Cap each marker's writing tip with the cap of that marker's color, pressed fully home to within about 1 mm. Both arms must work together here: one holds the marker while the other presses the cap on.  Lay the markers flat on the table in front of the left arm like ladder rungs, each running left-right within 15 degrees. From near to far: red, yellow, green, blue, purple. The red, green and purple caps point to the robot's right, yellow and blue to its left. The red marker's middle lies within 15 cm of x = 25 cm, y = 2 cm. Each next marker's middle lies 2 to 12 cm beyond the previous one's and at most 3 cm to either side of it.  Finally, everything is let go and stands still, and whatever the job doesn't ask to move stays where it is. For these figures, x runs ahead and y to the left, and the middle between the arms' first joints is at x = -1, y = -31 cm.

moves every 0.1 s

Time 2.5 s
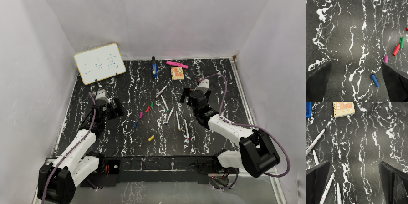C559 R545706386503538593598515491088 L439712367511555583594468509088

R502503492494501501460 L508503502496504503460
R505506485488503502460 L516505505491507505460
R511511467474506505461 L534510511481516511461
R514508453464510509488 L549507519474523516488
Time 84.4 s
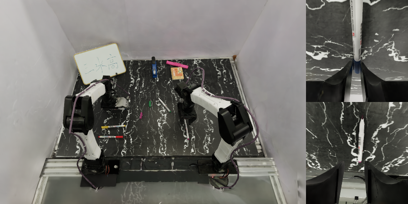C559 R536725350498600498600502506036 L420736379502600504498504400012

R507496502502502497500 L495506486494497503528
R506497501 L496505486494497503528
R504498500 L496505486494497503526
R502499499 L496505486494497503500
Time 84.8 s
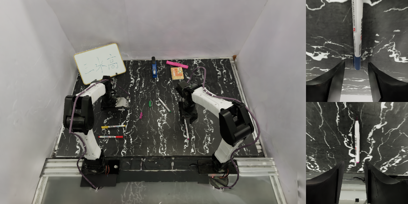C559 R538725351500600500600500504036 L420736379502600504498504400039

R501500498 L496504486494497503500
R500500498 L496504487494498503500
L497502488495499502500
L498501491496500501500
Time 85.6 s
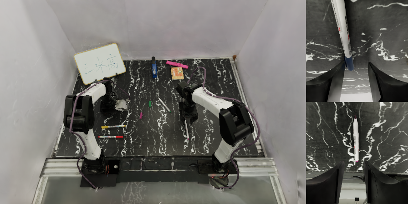C559 R538724350501600499600499504036 L418737374499600497501497400039

L515461506503490499500
L534463507505476500500
L552469504505464500500
L566479499505452500500
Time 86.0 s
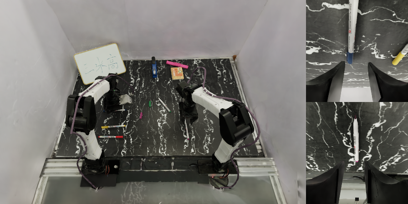C559 R538724350501600499600499504036 L428729374498600497521497402039

L572487497504444499500
L572494496503438499500
L573496496502435499500
L576494497503433499500
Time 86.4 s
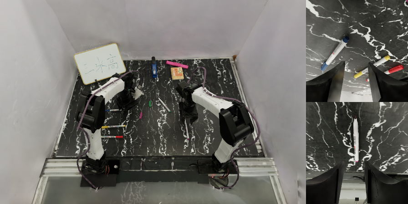C559 R538724350501600499600499504036 L448729371497600496567499426039

L578493498504433499500
L570492498504439498500
L563493499504446498500
L543493502504460498500
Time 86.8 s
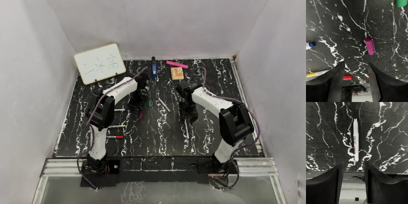C559 R538724350501600499600499504036 L467729369497600497595502470039

L529493505503473497500
L517493506503485497500
L512492508503492497500
L511492509504496497500
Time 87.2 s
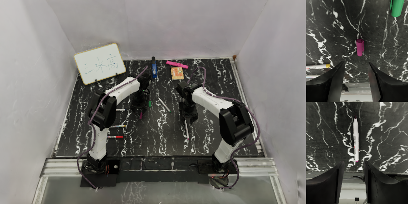C559 R538724350501600499600499504036 L471729368497600496599503487039

L510493509504499496500
L510493509504500496500
L509494508503501497500
L508495506503501497500
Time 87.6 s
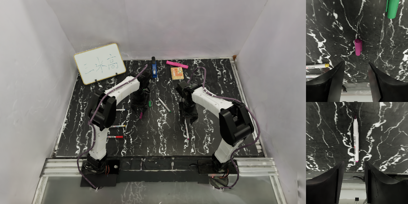C559 R538724350501600499600499504036 L472727370498600498599502489039

L505498503
L503501499
hold
hold
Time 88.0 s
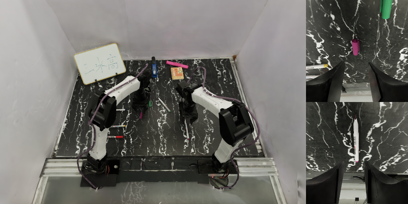C559 R538724351501600499600499504036 L473727370499600499599501488039

hold
hold
hold
L498501499
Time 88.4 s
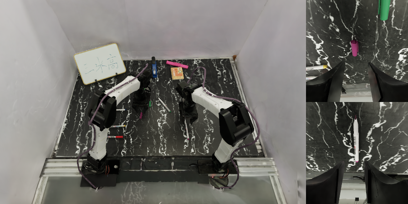C559 R538724351501600499600499504036 L473727370500600500599500488039

L498501499
L498501498
L498501498
L498501498
hold
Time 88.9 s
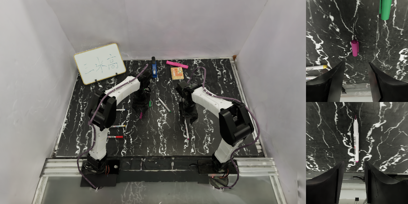C559 R538724351501600499600499504036 L473727370499600499599500488039

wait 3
R501512499 L498508504500499500500
R502524498 L497517508500498500500
R503534498 L497523507
R504541495 L498527506
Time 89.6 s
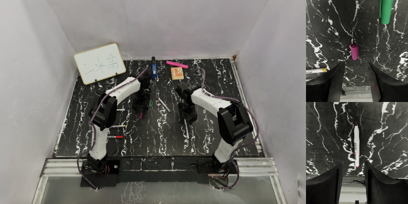C559 R538729351501600500600499504036 L473730370500600499599500488039

R504535496 L497526504
R502527498 L497523505
R502519499 L498518506
R503516497 L498515506
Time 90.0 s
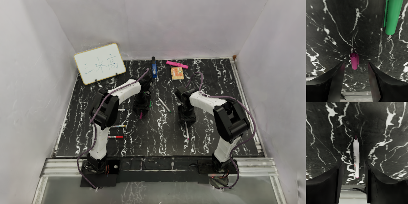C559 R538736351500600500600500504036 L473736370500600499599500488039

R504513495 L497512505
R505511494 L497510504
R505509493 L496508503
R505508492 L496507503
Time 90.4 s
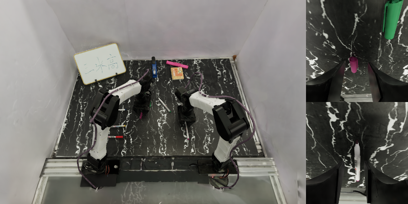C559 R537737352500600501600500504036 L474737371500600500599500488039

R506507492 L496507502
R506507491 L496507502
R505506492 L496506502
R503504496 L497503501
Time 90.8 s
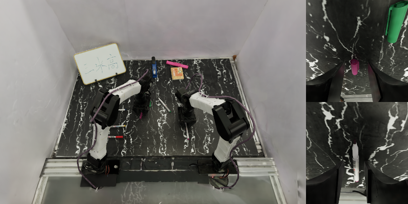C559 R538738351500600500600500504036 L473738371500600499599500489039

R502503497 L498502501
R502503497 L498502501
R502503496 L499502501
R502503496 L499502501
R502503496 L499502501
R503503496499499499464 L499502500500500501460
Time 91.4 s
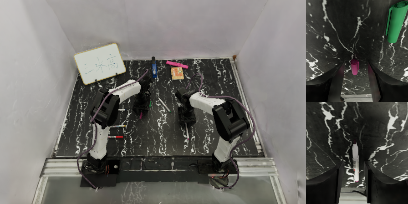C559 R538738351500600500600500504036 L473738371501600499599499489039

R503503496499499499464 L499502501500500501460
R502503496499500499476 L499502500500500501473
R501502497499500500492 L498502500500500501488
R501502497499500500492 L498502500500500501488
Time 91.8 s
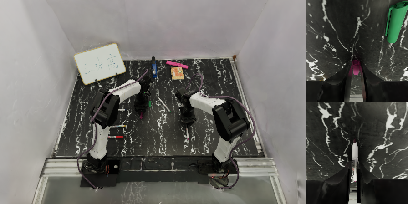C559 R539738350501600499600499505009 L473738371501600499599499490013

R501502497499500500492 L498502500500500501488
R501502497 L498502500
R501502498 L498502500
R501502497 L498502500
R501502497 L498502500
R501496497 L498496500
R501490497 L498490500
R498476498500501501492 L500475500500501500490
R495462498501501502492 L502461500500502499490
R475455496506506508492 L514450500500509489490
R453451498513511515492 L525445499500516479490
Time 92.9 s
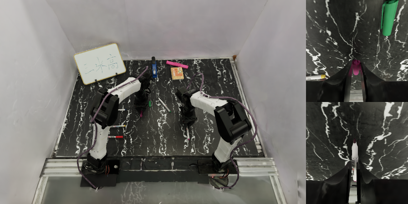C559 R539735349501600498600499504009 L474734372501600498599499489013

R428457495518518524492 L538447494499525467490
R412465492521523530492 L548445492499531457490
R405474493522527533492 L557440492500534449490
R402477495522530536492 L563436494501536445490
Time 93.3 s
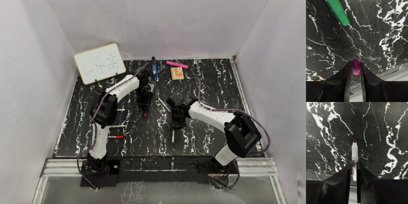C559 R516727342480596517597522492009 L484726370532594487588466467012

R398474502523532538492 L558439492503534447490
R398470508525534539492 L550446487502531451490
R414465519523532536492 L531464479500523465490
R431463527521529533492 L517474478500516475490
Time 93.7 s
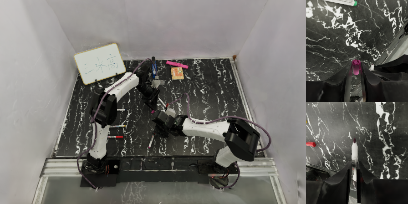C559 R490724336460583540584550480009 L495717368559577476559438448012

R460469534515523525492 L510478483500509483490
R481475534510517517492 L506480487501506487490
R490479525507511511492 L507474494503504488490
R493481519506507508492 L508473496504503489490
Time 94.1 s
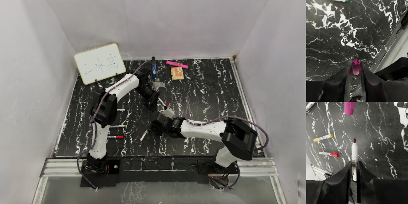C559 R484721342456574551574562473009 L495718366562573471554434447012

R493484513505505506492 L507473496504503490490
R493485511504504505492 L507474496504502490490
R494486510504504505492 L507475496503502491490
R494486510504504505492 L505479497503502493490
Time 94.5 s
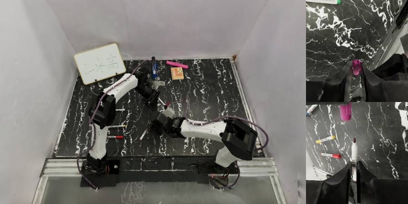C559 R484721343456573552573563473009 L496715365565571472550433445012

R494486509504503505492 L504488499501501496490
R495488507503502504492 L502497499
R496490505502501503492
R497492503 L500502501
